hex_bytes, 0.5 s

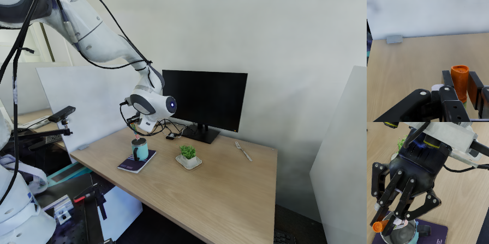R -292 315 761, -71 42 57, 62 0 78, 18. Camera 571, 0 40 92, 100 1 0

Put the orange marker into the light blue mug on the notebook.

55F7FE8C280F7EC7F3FF4
